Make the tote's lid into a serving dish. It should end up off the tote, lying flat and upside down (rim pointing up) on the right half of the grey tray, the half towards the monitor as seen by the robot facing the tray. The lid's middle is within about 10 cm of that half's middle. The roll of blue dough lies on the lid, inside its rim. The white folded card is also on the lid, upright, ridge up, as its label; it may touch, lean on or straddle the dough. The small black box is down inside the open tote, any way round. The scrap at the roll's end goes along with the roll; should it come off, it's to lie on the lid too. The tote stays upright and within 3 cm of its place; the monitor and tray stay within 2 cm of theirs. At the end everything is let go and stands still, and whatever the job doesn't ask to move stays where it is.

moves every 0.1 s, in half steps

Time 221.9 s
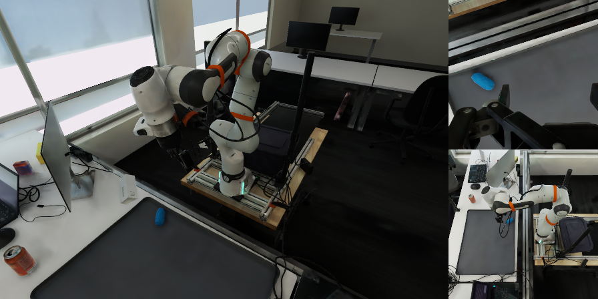C535 R465632415517597518565503424087e521565500

R526490493498484498500
R553478489496466498500
R577468484494452496500
R593456482494446496500
R599450487492444496500
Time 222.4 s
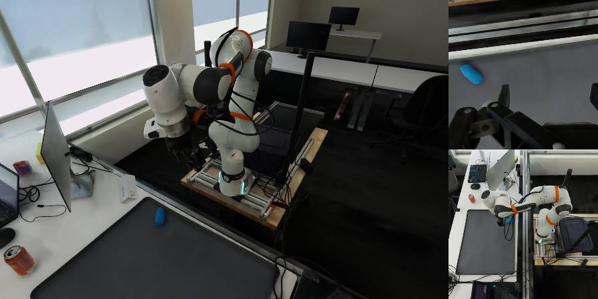C535 R474629412514597520580501440087e522566502

R599448489492442496500
R597450489492442494500
R595452489492442494500
R595452489494442492500
R593454488494442492500
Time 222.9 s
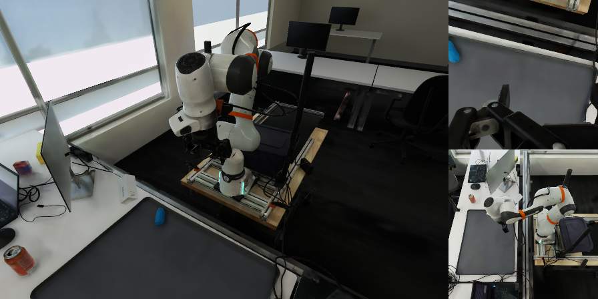C535 R491622408509598520596497472087e523566506

R593452488494440492500
R593452486494440494500
R593452486494442494500
R593452486494442494500
R593452486494442494500
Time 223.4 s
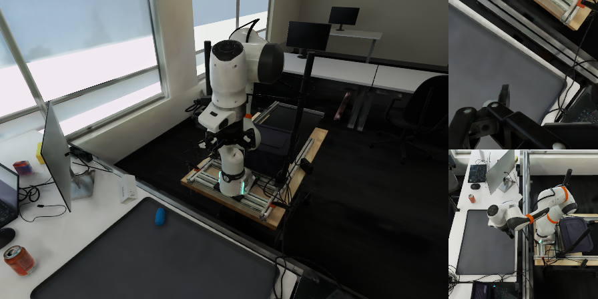C535 R507615404504598518600495508087e522567507

R593454486496440492500
R593454486496440492500
R591454482496440492500
R591454480498442492500
R591454478498442494500
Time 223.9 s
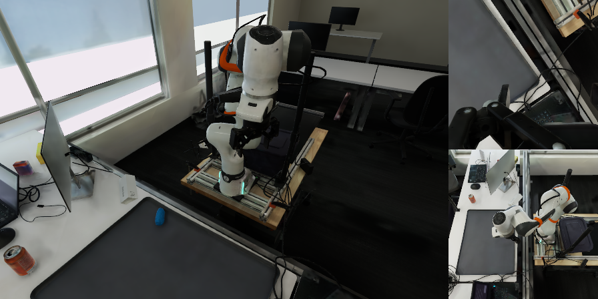C535 R524608402500599514590494542087e520566507

R591454478498440494500
R593454478498440494500
R593454478498440494500
R591454478498440492500
R591452478498440492500
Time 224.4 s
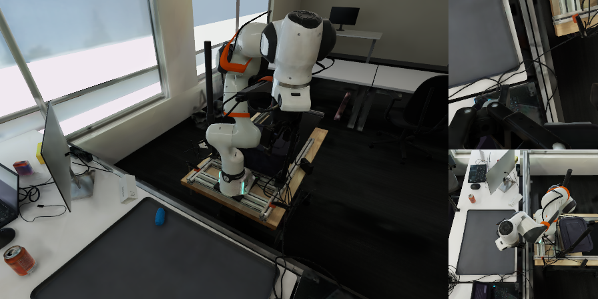C535 R541601398498600510569494572087e519565502

R591452478498440494500
R591452478498440494500
R593452478498440494500
R591452476498440496500
R589452476498440496500
